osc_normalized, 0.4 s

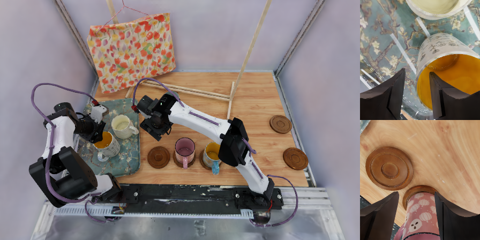R 240 115 131, 18 27 -94, 82 -58 -1, 52. L 237 405 114, 40 -22 -89, -54 -84 -4, 36. Camera -117 12 856, 51 2 -86, 2 -100 -2

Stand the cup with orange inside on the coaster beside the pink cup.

[0.367, -0.619, -0.016, -0.025, 0.029, -0.379, -0.17, 0.003, 0.004, 0.001, -0.002, -0.004, 0.001, 0.20]
